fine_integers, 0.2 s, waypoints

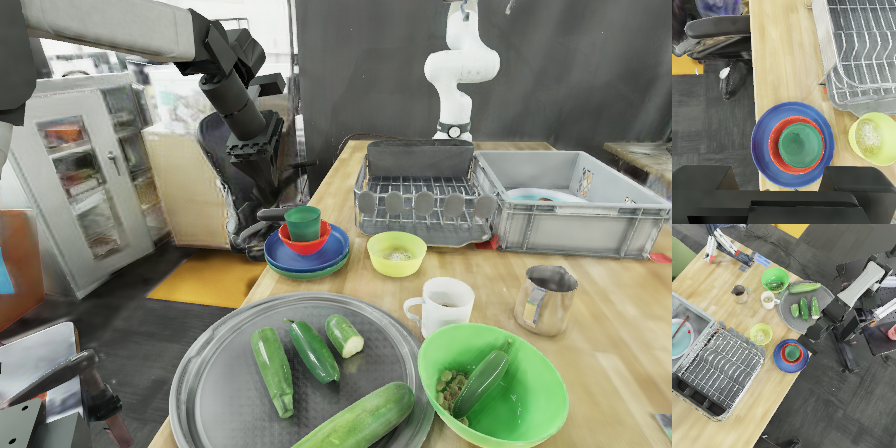R 374 310 196, 43 33 -84, 73 -68 11, 25. Camera 242 -279 405, 37 81 -46, 90 -43 -5
37419,31028,19610,-26388,-11950,-8375,2486

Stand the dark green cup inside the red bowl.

37084,30968,21253,-26189,-11848,-8807,2493
